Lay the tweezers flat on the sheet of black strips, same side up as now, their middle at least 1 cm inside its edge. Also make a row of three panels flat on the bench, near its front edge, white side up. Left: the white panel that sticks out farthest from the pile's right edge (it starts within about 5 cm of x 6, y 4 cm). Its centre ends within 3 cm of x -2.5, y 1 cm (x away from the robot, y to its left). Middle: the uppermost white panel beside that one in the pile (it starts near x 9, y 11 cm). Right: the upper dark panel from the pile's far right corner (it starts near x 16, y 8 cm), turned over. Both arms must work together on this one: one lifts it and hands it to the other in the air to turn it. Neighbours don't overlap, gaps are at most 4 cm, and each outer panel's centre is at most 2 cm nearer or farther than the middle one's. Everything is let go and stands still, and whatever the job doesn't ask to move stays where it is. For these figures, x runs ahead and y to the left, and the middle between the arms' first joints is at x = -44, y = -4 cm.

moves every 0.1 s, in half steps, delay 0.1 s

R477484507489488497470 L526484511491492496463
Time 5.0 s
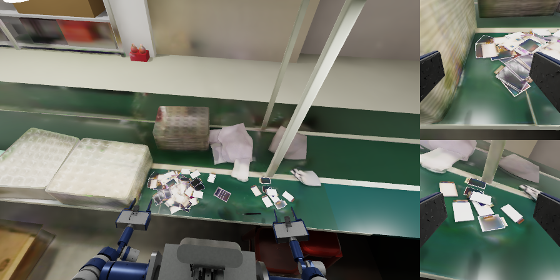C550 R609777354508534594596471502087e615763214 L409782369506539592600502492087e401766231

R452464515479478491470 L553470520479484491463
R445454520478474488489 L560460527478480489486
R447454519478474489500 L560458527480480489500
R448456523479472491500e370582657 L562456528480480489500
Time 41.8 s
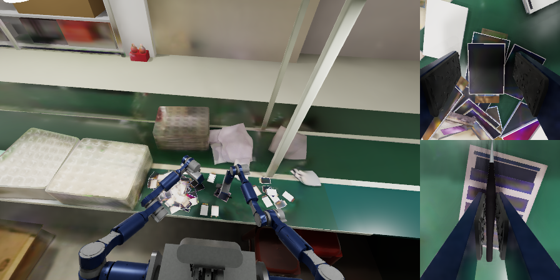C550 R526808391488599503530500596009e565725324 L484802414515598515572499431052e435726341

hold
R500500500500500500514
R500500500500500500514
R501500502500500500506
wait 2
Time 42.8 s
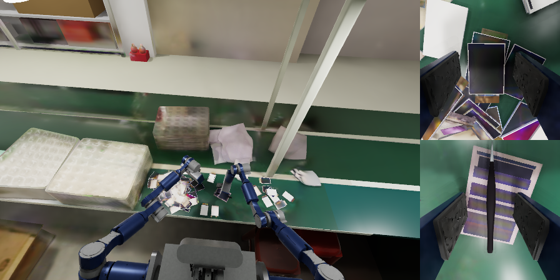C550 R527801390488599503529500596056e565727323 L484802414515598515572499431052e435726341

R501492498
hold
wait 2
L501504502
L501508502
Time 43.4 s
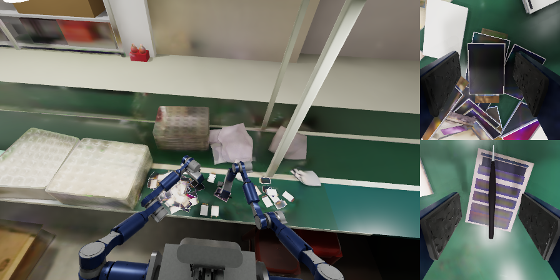C550 R528799390488599503529500596056e566729322 L484803414515598515572499431052e435726341

L501508502
L500508500
L502508499
L502508501
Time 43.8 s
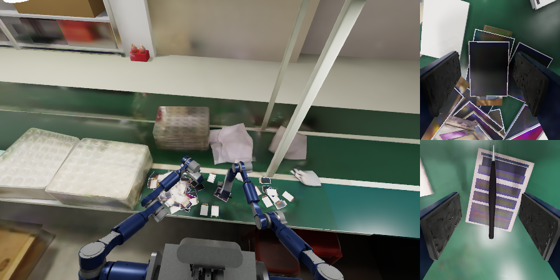C550 R528799390488599503529500596056e566729322 L483805415515598515572499431052e436726341

L502508501
L502508501
L502508501
L502508501
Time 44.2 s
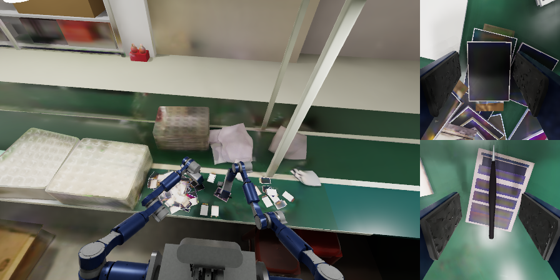C550 R528799390488599503529500596056e566729322 L483807415515598515572500431052e437725341

L502504499
hold
hold
hold
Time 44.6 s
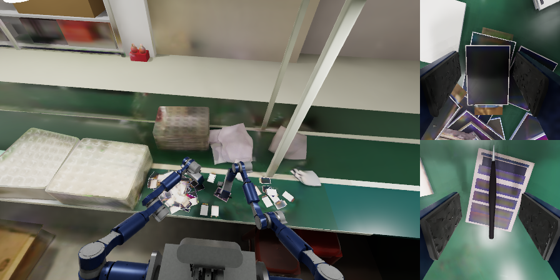C550 R528799390488599503529500596056e566729322 L484807415515598515572500431052e437725341

hold
L500502500
L500504500
L500502500500498500480
L500500500500498500480
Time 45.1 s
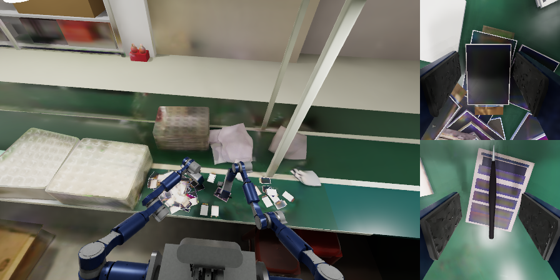C550 R528799390488599503529500596056e566729322 L484807415515598515573500431044e437725341

L500500500500500500489
L500500500500500500490
L500500500500500500490
L500500500500500500490
L517482485
L531464470
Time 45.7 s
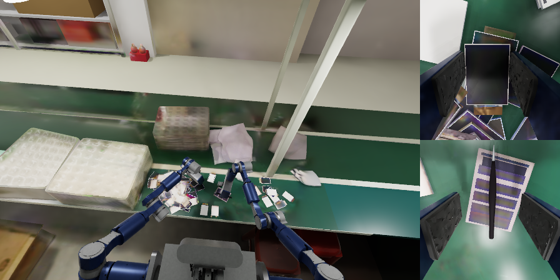C550 R528799390488599503529500596056e566729322 L485806414515598515573500432042e437726341

L521478479
L505498495
L500500500
hold
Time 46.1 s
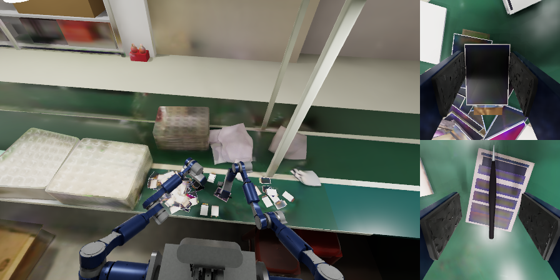C550 R528799390488599503529500596056e566729322 L488803410516598514573499431042e437729339

hold
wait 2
R495486495493510510500 L506484492494496487506
R489470491485518521500 L514468484486492473500
R491466490482520524500 L514466482484490467500
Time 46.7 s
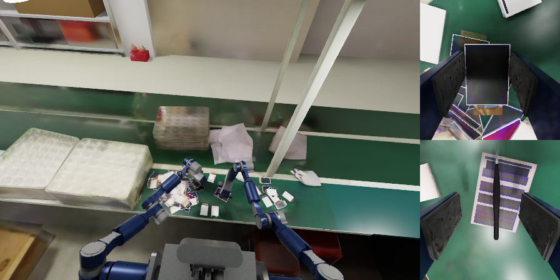C550 R526797388481598499535508593056e567728323 L490799409524596511574489434042e434731339

R489466491482522524500 L514466482484490467500
R489464491481522522500 L511468480483492469500
R489464491481522522500 L514464482485492469500
R489466491484522523500 L515464481484490467500
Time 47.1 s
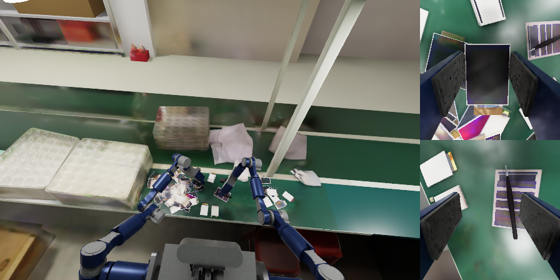C550 R524789386463592489547529583056e569726325 L493791405547588503572463442042e429735338

R489466491484520523500 L514466482485490469500
R487466491482520524500 L514466482485490469500
R487464491482522524500 L514464482484490467500
R489464491482522524500 L512464482483492469500
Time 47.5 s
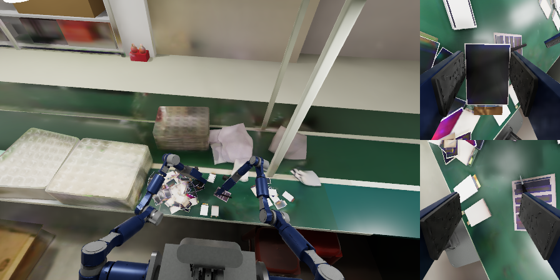C550 R521781384445582485553548570056e571727325 L496783401567574498564440452043e426740336

R489466491482522524500 L514464482483492469500
R489468491484522523500 L514464482485490469500
R489466491484520523500 L514466482485490469500
R489466489482520524500 L514464482484492467500
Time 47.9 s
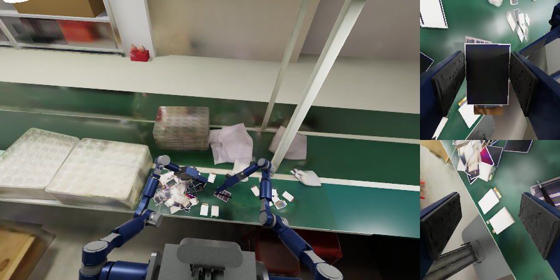C550 R519773382429569486553566553056e570732323 L499776398583556495551421465043e425745332

R489466489482522524500 L514464482484490467500
R489466489482522524500 L514464482485490469500
R487466491482520524500 L513464480485492469500
R487466491482520524500 L514464482484492467500
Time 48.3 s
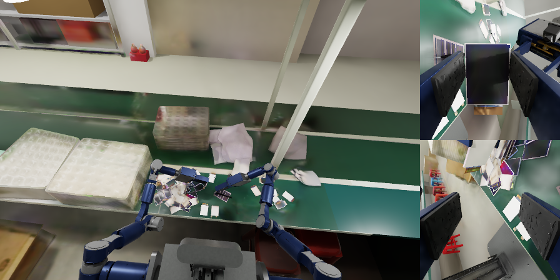C550 R517766380416553490547581534056e566737319 L502767394594533496531408478043e427751326

R489466491482522524500 L514462482484490467500
R489464491484522523500 L514462482483490468500
R489464491484520523500 L514464482483492468500
R487464491482520524500 L512464482485490469500
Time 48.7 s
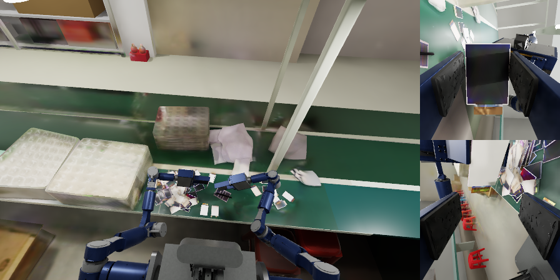C550 R514758378407536499535592516056e560740314 L505759390600509500509401491043e432756319

R487466491482522524500 L514462482485490469500
R489466491484522523500 L514464482484492467500
R489464491482520524500 L514464482484492467500
R492478494489512513500 L507478490491494482500
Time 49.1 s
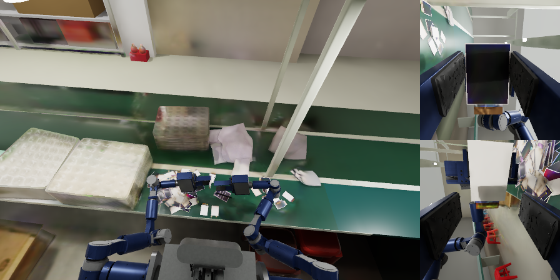C550 R512750377402519511519598497056e552740309 L508751386598484508484401502043e437759311

R497496497 L501496498
hold
hold
hold
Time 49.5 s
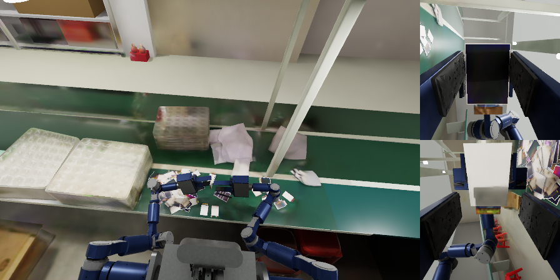C550 R511749376402518512517598496056e549740307 L508750385598482509482402503043e440759308

R494500502
R490500503
R490502501
R490502501
R492502502502500499500
R492500500
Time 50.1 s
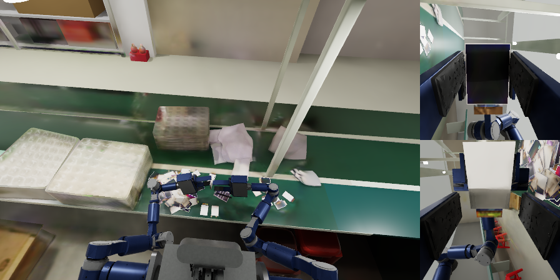C550 R510749377402518513517598496056e548740307 L508750385598482509482402503043e440759308

R490500501
R490502501
R492502500501500498500
R492502502
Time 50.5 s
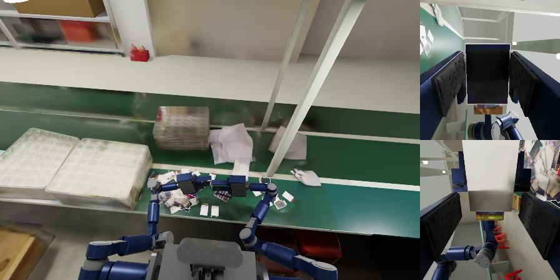C550 R507750377402518512518598497056e547739306 L508750385598482509482402503043e440759308

R490500503
R492500500
R494502500
hold
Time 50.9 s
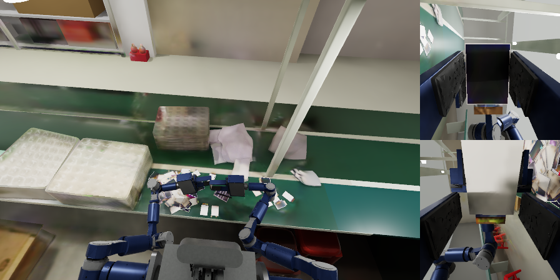C550 R506750377403519513518598497056e546739306 L508750385598482509482402503043e440759308

hold
hold
hold
R500500500500500500476
R500500500500500500476
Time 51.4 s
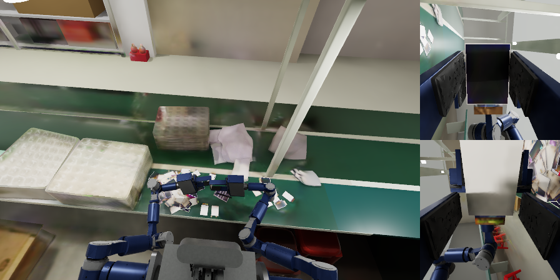C550 R506750377403519513519598497043e546739306 L508750385598482509482402503043e440759308

R500500500500500500490
R500500500500500500491
R500500500500500500491
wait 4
L499500498500500500523
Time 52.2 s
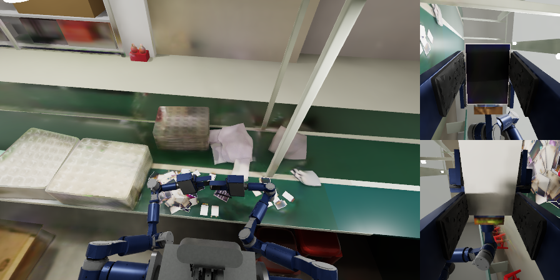C550 R506750377403519513519598497042e546739306 L508750385598482509482402503043e440759308

L502500499500500500523
L500502500500500500508
hold
hold
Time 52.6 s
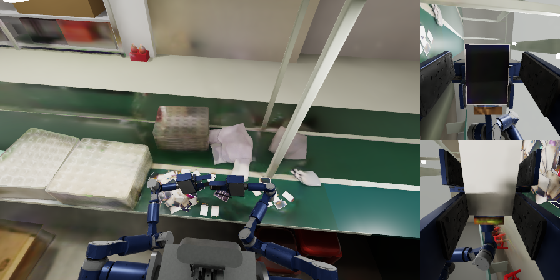C550 R506750377403519513519598497042e546739306 L508750385598482509482402503065e439759309

hold
L473482501
L445464505
L423452507
L411446508
L450468506
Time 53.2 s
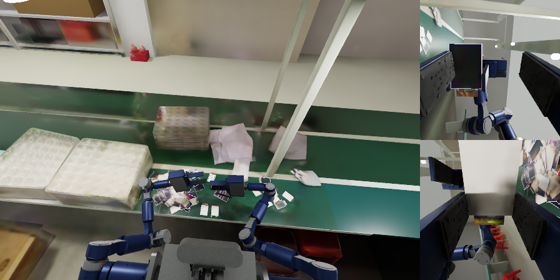C550 R506750377403519513519598497042e546739306 L493741387598482509482402504065e435760311

L488492503
hold
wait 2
R497506497499498496490e500500500
R488526487494494487490e502504499
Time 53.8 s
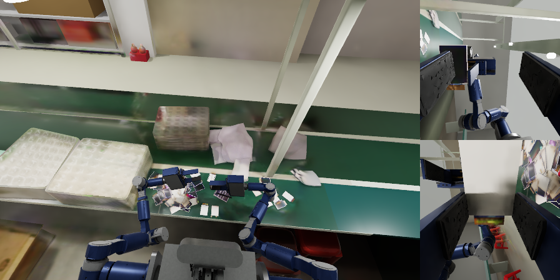C550 R505750377403520512520598497042e546739306 L491739387598482509481402503065e433760312

R480552474489488474490e503508495
R479576462483484461490e505510495
R486596452480484450490e506512492
R499612446481484441490e507516490
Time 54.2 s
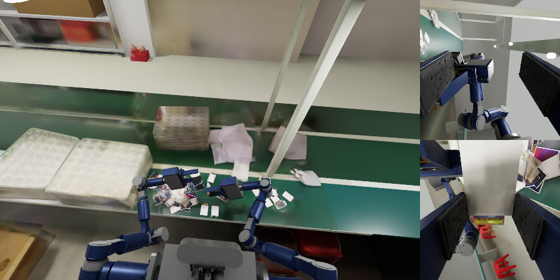C550 R501766369412547498547588489042e547741304 L491739387598482509481402503065e433760312

R518618447483484434490e509516489
R540618451488488429490e509516489
R561608460494492429490e508520485
R574594469499494430490e511518487
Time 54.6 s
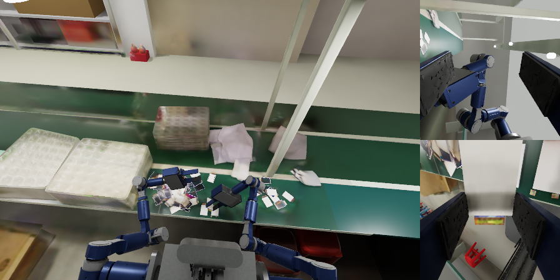C550 R509791358448584485585551488042e549745302 L491739387598482509481402503065e433760312

R580576482502496433490e511516489
R581558492507498442490e512514490
R570538499509500452490e509514489
R552522502509500464490e506510492
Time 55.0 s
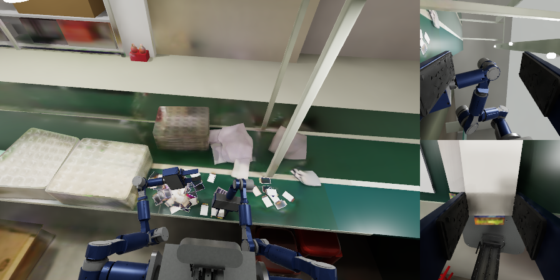C550 R526804356489599488599510490042e551748300 L491739387598482509481402503065e433760312

R530510502507500479490e505506495
R511504501502500491490e502502499
hold
hold
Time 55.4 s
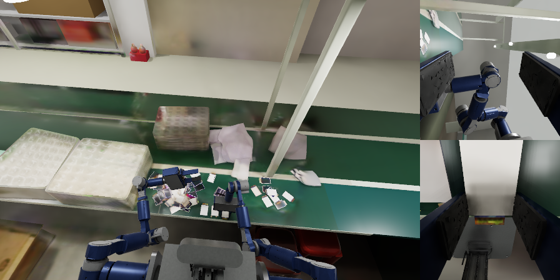C550 R529806356499600490600500491042e552749299 L491739387598482509481402503065e433760312

hold
hold
R502504499502500501490
R502508499
R501510498502500501490
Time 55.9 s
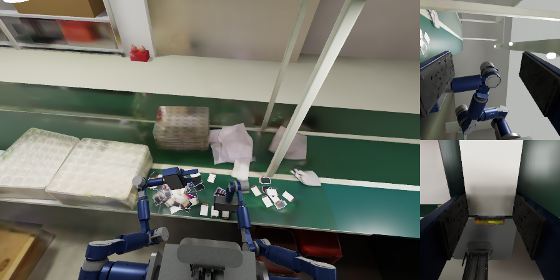C550 R530807356499600491600501491042e552750298 L491739387598482509481402503065e433760312

R500506500
R500506500
R500508500
R500508500
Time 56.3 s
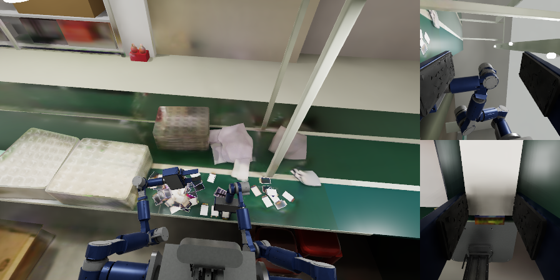C550 R530808356498600493600501490042e552751297 L491739387598482509481402503065e433760312

R500506500
R499506498
R499508498
R500500500
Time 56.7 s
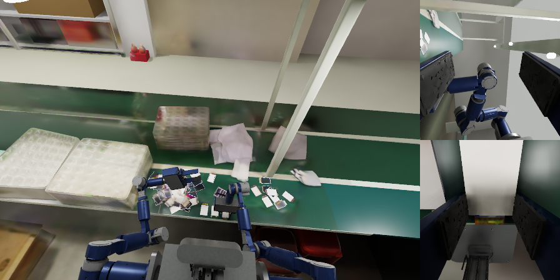C550 R530809356498600493600501490042e552751297 L491739387598482509481402503065e433760312

R500500500
R500502500
R500498500
R499496498
R501496498
hold
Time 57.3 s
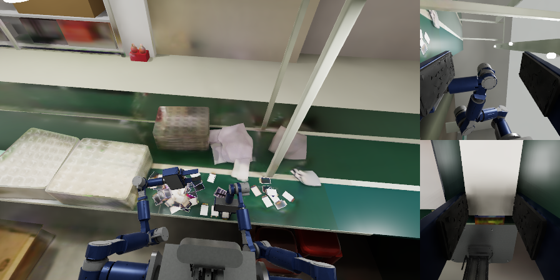C550 R530809356498600493600501491042e552751297 L491739387598482509481402503065e433760312

R500500500500500500514
R498500501500500500513
hold
hold
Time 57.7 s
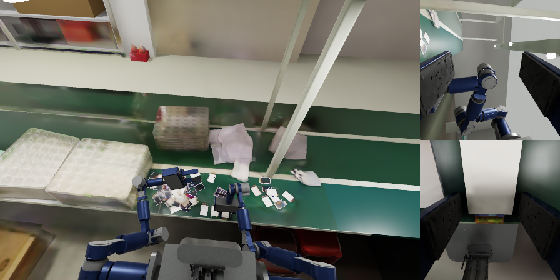C550 R530808356498600493600501491055e552751297 L491739387598482509481402503065e433760312

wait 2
R512454499
R524408497
R515440500
R502488501
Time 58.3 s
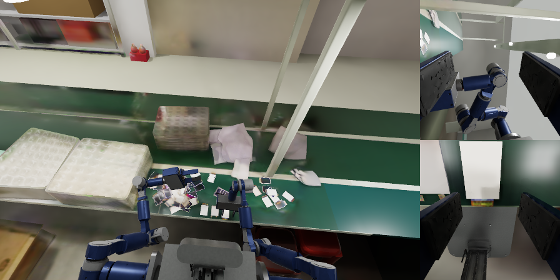C550 R533797356498600493600502490055e552749299 L491739387598482509481402503065e433760312

hold
hold
hold
hold
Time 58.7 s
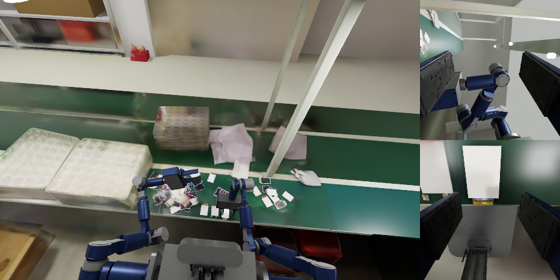C550 R533797356498600493600501490055e552749299 L491739387598482509481402503065e433760312

hold
hold
hold
hold
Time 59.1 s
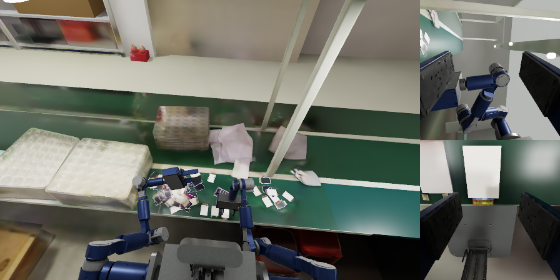C550 R533797356498600493600501490055e552749299 L491739387598482509481402503065e433760312

hold
hold
hold
hold
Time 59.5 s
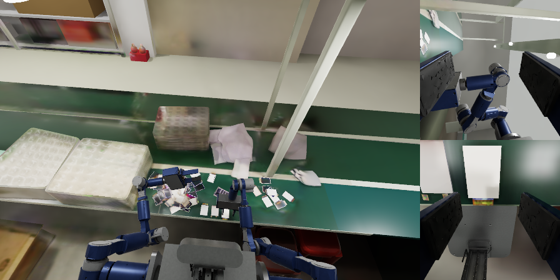C550 R533797356498600493600501490055e552749299 L491739387598482509481402503065e433760312

done
